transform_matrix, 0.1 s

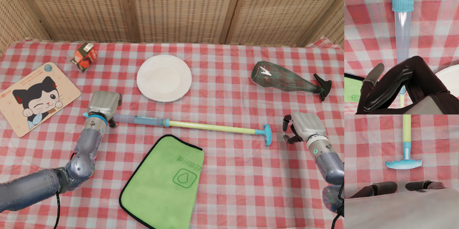R 507 -403 55, -1 36 -93, 100 -6 -4, 13, tips -4 97 107, -20 112 139, -26 79 95, -37 81 73, -56 79 71. L 549 160 62, 0 -35 -94, 100 -7 2, 64, tips 17 81 128, 31 136 140, 29 79 81, 42 79 67, 57 78 57. Camera 248 -13 861, 36 -1 -93, 3 -100 3
right matrix: 0.070 0.998 -0.011 0.507 0.932 -0.061 0.357 -0.403 0.356 -0.035 -0.934 0.055; gripper: 0.013; thumb: -0.004 0.097 0.107; index: -0.020 0.112 0.139; middle: -0.026 0.079 0.095; ring: -0.037 0.081 0.073; little: -0.056 0.079 0.071
left matrix: 0.069 0.998 -0.003 0.549 0.935 -0.066 -0.348 0.160 -0.348 0.021 -0.937 0.062; gripper: 0.064; thumb: 0.017 0.081 0.128; index: 0.031 0.136 0.140; middle: 0.029 0.079 0.081; ring: 0.042 0.079 0.067; little: 0.057 0.078 0.057

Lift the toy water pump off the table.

right matrix: 0.070 0.997 -0.016 0.511 0.935 -0.060 0.349 -0.404 0.347 -0.040 -0.937 0.050; gripper: 0.011
left matrix: 0.067 0.998 -0.011 0.552 0.935 -0.067 -0.348 0.156 -0.348 0.014 -0.937 0.054; gripper: 0.060
